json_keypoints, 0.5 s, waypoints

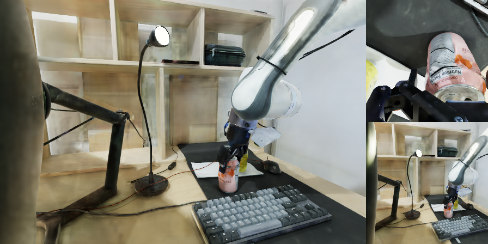R 624 133 82, 18 11 -98, -53 85 0, 88. Camera 123 383 339, 97 -16 -16, -16 -99 0
{"arm": {"points": [602.3, 119.3, 199.1, 652.6, 87.1, 81.8, 595.2, 178.8, 81.9]}}

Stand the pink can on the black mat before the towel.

{"arm": {"points": [595.9, 114.8, 234.6, 646.0, 82.5, 117.3, 588.8, 173.9, 117.3]}}
